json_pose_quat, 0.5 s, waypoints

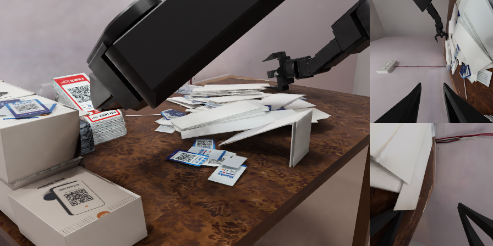R 612 -479 62, 96 -5 -28, 28 -1 96, 98. L 471 189 185, 23 -97 0, 1 0 -100, 38. Camera -189 734 358, 68 -65 -33, -69 -72 -1
{"right": {"position": [0.612, -0.479, 0.062], "rotation": [0.435, 0.579, 0.554, 0.412], "gripper": 0.098}, "left": {"position": [0.471, 0.189, 0.185], "rotation": [0.082, -0.078, 0.702, -0.703], "gripper": 0.038}}

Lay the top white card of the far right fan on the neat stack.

{"right": {"position": [0.616, -0.489, 0.062], "rotation": [0.436, 0.580, 0.551, 0.411], "gripper": 0.100}, "left": {"gripper": 0.040}}
